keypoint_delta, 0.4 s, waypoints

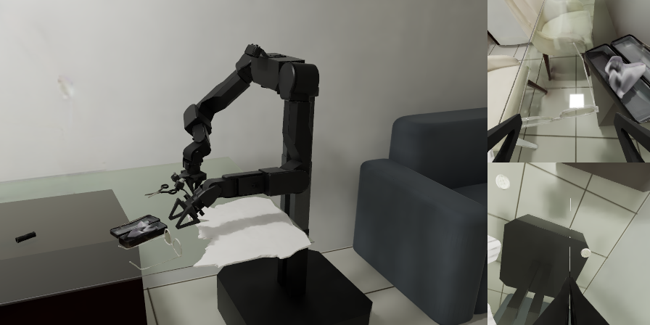R -209 772 1751, 1 100 0, -66 1 75, 0. L -233 715 1377, -74 55 -40, -38 15 91, 99. Base. Camera 805, 0 34 94, 100 0 0

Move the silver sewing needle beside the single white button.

R497496498498499502503499495 B500500500
